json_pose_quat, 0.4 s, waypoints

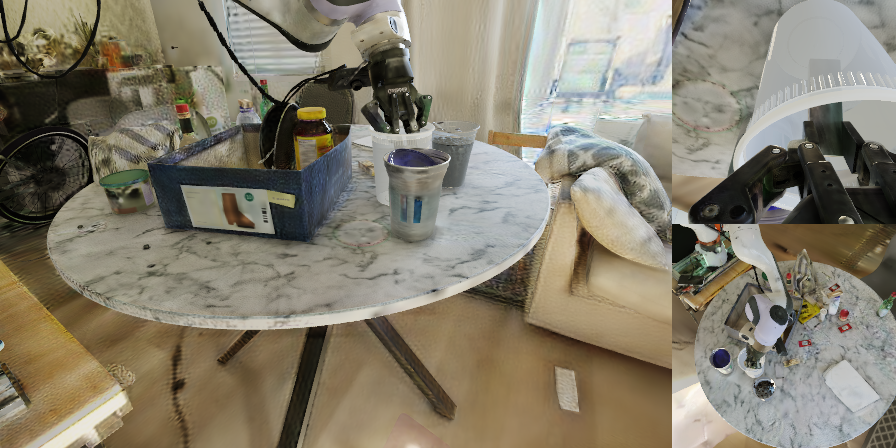R 662 -355 102, -21 -36 -91, 86 -50 0, 24. Camera 92 -646 280, 69 56 -46, 61 -79 -5
{"arm": {"position": [0.662, -0.355, 0.102], "rotation": [0.108, 0.847, 0.486, -0.186], "gripper": 0.024}}

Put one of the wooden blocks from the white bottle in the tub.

{"arm": {"position": [0.662, -0.354, 0.103], "rotation": [0.107, 0.847, 0.486, -0.187], "gripper": 0.039}}
